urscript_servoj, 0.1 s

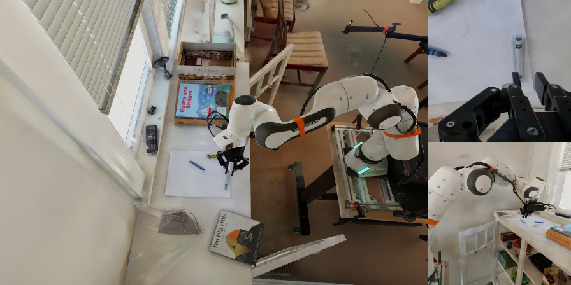R joints 0 32 15 -75 17 116 -75, 724 232 60, 7 41 -91, -98 18 0, 23. Camera 763 595 1024, 4 -46 -89, -100 -9 1
servoj([0.0009, 0.5609, 0.2633, -1.3158, 0.2905, 2.0297, -1.3016])
rq_move(189)

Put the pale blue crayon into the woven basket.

servoj([0.0070, 0.5804, 0.2656, -1.3081, 0.2867, 2.0395, -1.3084])
rq_move(154)
